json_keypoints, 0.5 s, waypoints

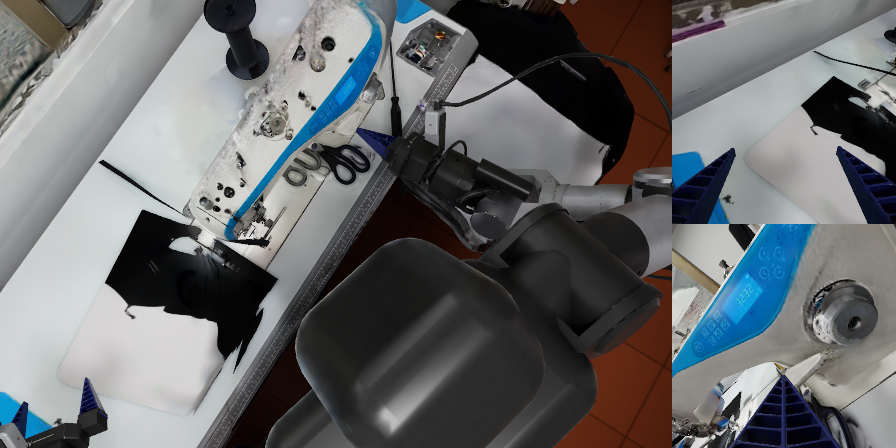R 347 -261 117, 96 25 -8, 12 -68 -72, 0. L 339 414 202, 74 -33 -58, -37 -93 5, 103. Camera 137 -3 1114, 11 -10 -99, -68 -74 0
{"right": {"points": [231.0, -291.0, 127.2, 345.5, -253.9, 124.3, 347.8, -267.6, 109.9]}, "left": {"points": [249.7, 452.7, 271.8, 316.5, 356.3, 205.1, 361.7, 471.0, 198.7]}}

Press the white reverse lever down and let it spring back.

{"right": {"points": [244.9, -287.5, 106.4, 359.4, -250.3, 103.6, 361.7, -263.9, 89.2]}}
